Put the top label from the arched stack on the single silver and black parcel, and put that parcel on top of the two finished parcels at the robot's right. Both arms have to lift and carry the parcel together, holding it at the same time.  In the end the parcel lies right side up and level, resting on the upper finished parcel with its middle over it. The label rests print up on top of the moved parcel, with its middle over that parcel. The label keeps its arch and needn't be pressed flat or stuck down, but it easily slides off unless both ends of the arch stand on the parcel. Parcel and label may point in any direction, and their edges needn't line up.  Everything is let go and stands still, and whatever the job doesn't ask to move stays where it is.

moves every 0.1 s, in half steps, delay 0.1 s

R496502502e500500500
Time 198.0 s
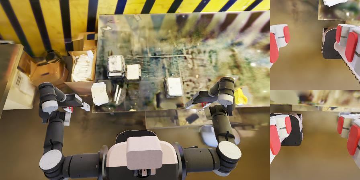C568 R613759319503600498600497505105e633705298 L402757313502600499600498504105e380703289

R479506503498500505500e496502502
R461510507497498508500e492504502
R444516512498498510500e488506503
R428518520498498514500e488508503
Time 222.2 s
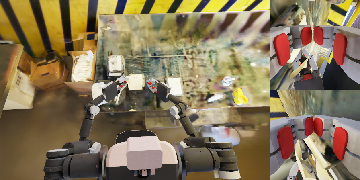C568 R532800389445548569501583444012e599754258 L486782386565531570504407538010e418752253

L504504505498496501500
L509506509497494499500
L509506509500494500500
L505506506500494500500
L507506506499494498500
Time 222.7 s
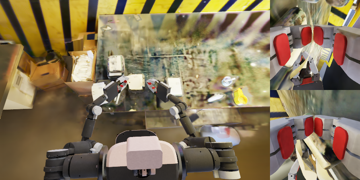C568 R532800389445548569501583444012e599754258 L486784388561532572504408538010e422752253

L507506506e500502496
L506506504500496500500e492504497
L506506504
L506504504500498500500
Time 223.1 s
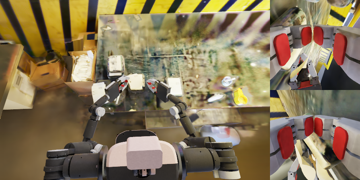C568 R532800389445548569501583444012e599754258 L488785389559532574501408539010e424752251

L504504505500496500500
L503504503
L503504503500498500500e493504499
L502502504e490504498
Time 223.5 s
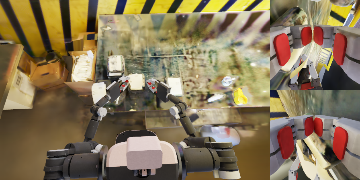C568 R532800389445548569501583444012e599754258 L489786390557532576500408539010e425752251

L504504500500498500500
L503502503
hold
L501502502e485504500
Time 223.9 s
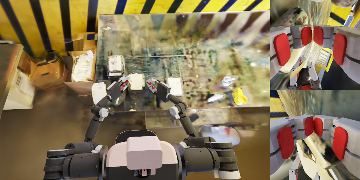C568 R532800389445548569501583444012e599754258 L489787390556532576500408539010e425752251

L501504502e483504501
L502506499
L501504502
L501504502
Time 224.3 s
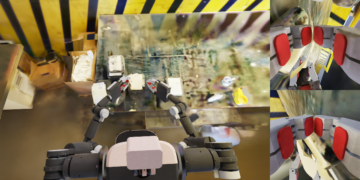C568 R532800389445548569501583444012e599754258 L489788390556532576499408539010e424752251

L501504502
hold
hold
hold
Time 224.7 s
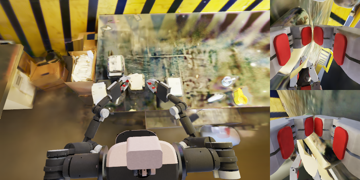C568 R532800389445548569501583444012e599754258 L489788391556532576499408539010e424752252

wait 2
L501506502494496501523e521494502
L501512502486496502523e527490507
L501512502483496501507
L500508504485496500500
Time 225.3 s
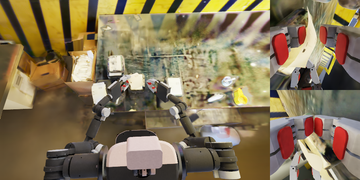C568 R532800389445548569501583444012e599754258 L489790391554539575500412547032e427751253

L501502502494498501500e501496511
Le490502502
L496504495
L490506492
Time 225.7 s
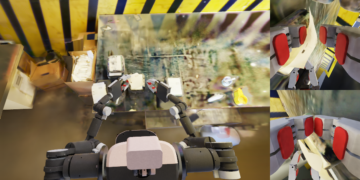C568 R532800389445548569501583444012e599754258 L489790391553541574499413549032e428750254

L486504489
L486502489e470512492
L486502489e468510493
L491506489
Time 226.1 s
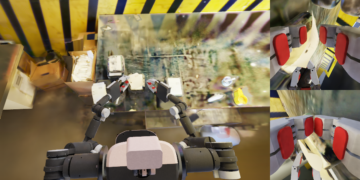C568 R532800389445548569501583444012e599754258 L486791389553541574499413549032e424752252

L492502493
L492500493
L492500493
L492500493e481504498
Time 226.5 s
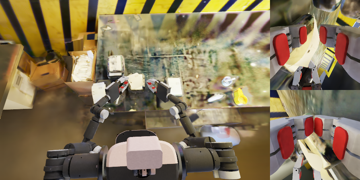C568 R532800389445548569501583444012e599754258 L484791388553541574499413549032e422753251

L493500494e479504498
L493500494
L494500496
L494500496
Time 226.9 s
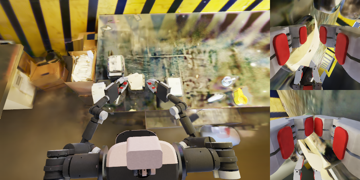C568 R532800389445548569501583444012e599754258 L483791386553541574499413549032e419754250

L496500495
L496500495
L496502495
L497500497
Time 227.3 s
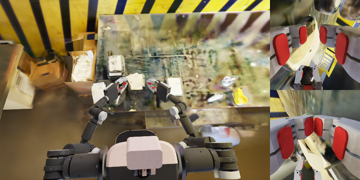C568 R532800389445548569501583444012e599754258 L482791385553541574499413549032e418754249

L497500497
L497500497
L497502497
L498500496
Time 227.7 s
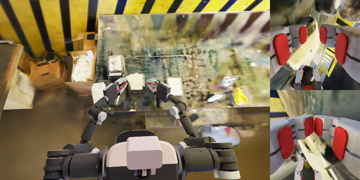C568 R532800389445548569501583444012e599754258 L481791385553541574499413549032e417755248

L497500497
L497502497
L496502495
L496500495
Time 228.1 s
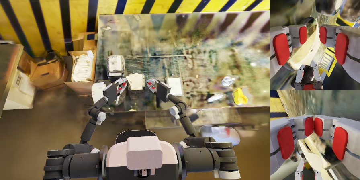C568 R532800389445548569501583444012e599754258 L480791384553541574499413549033e417755248

hold
hold
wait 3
R499502498498502501500 L499510503496498502480
R499504498 L496518506495494504480
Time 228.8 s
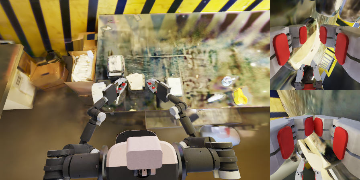C568 R532800389445548569501583444012e599754258 L480792384553542574500413550024e417755247

R498504501 L497516508497494503500
L500510504
R500502500 L497510503498496501500
R499502498 L497514503497494503500
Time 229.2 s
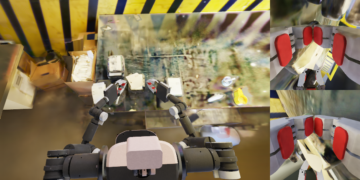C568 R532801389445548569501582443012e598754258 L479795385549545575500414552012e421754248

R499504498 L500512504497496503500
L498512505496496502500e496500506
R500502500 L498512505e494500505
R500502500 L499510503499498503500
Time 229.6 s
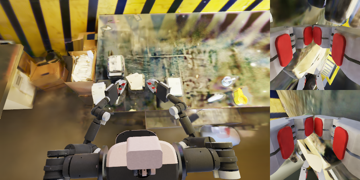C568 R532801389445548569500582443012e598754258 L479798386546547575499416554012e424754248

R500504500 L499508503
L501506502499498503500
L499506503
Re510500502 L499506503498498501500e485502505
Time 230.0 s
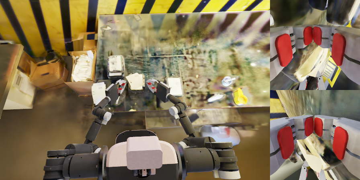C568 R532802389445548569500582443012e598754258 L479800386544549576501416554012e425753248

R500502500e510500502 L499506503e483502506
L501504502499498503500
L501504502
Le494502501
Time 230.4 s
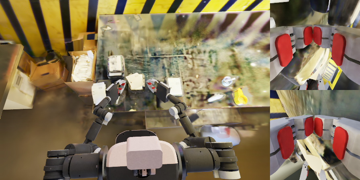C568 R532802389445548569500582443012e599754258 L478801387542550576500416555012e424753249

R500502500 L502504499498498501500e492502502
L503504501
L504502500499498503500
L503504501
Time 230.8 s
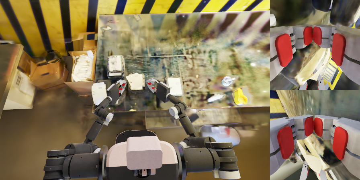C568 R532802389445548569500582443012e599754258 L478802387540551576500417556012e424753249

R500502500 L504502500498496501500e495500504
L503504501e491502504
R500502500 L504504500
L502504499499498503500
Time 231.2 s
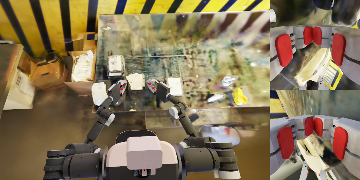C568 R532802389446548569500582443012e599754258 L480802387539552576499418557012e425753250

L503502501
Le491500504
Le486502504
hold
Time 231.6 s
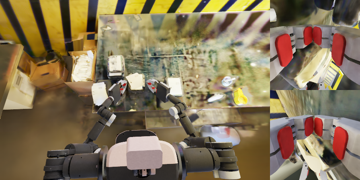C568 R532802389446548569500582443012e599754258 L480803387537553576499418557012e425753250

hold
R497502499
R496502500 L504500498
R496502500 L504502500
R496500500 L504502500
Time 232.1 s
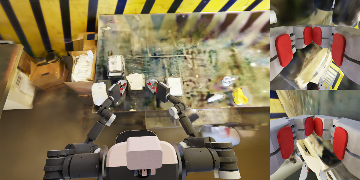C568 R531803389446548569500582443012e599754258 L480803387537553576500418557012e424753250

R496500500 L504500500e485502507
R496502500 Le482502508
R496502500 L503500501
R496500500 L503500501
